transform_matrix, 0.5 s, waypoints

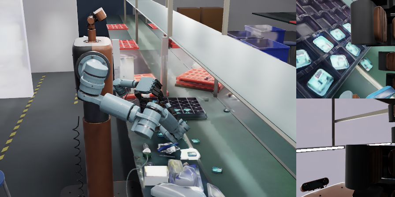R 359 -104 203, 2 21 98, 46 -87 18, 57, tips -73 -69 112, -85 -134 118, -64 -151 116, -14 -82 62, 5 -92 54. L 353 116 139, 40 27 -87, 88 -36 30, 32, tips -68 78 103, -77 128 113, -49 125 107, -12 83 61, 8 92 53. Camera 40 -1768 853, 13 93 -34, 99 -14 0
right matrix: -0.890 0.456 0.018 0.359 -0.442 -0.871 0.213 -0.104 0.113 0.181 0.977 0.203; gripper: 0.057; thumb: -0.073 -0.069 0.112; index: -0.085 -0.134 0.118; middle: -0.064 -0.151 0.116; ring: -0.014 -0.082 0.062; little: 0.005 -0.092 0.054
left matrix: 0.235 0.884 0.404 0.353 0.891 -0.362 0.273 0.116 0.388 0.295 -0.873 0.139; gripper: 0.032; thumb: -0.068 0.078 0.103; index: -0.077 0.128 0.113; middle: -0.049 0.125 0.107; ring: -0.012 0.083 0.061; little: 0.008 0.092 0.053

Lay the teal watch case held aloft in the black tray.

right matrix: -0.889 0.458 0.021 0.358 -0.444 -0.870 0.215 -0.102 0.116 0.182 0.976 0.202; gripper: 0.060; index: -0.084 -0.133 0.118; middle: -0.064 -0.150 0.116; ring: -0.014 -0.081 0.062
left matrix: 0.012 0.987 0.160 0.319 0.998 -0.003 -0.055 0.188 -0.054 0.160 -0.986 0.116; gripper: 0.030; thumb: -0.069 0.078 0.103
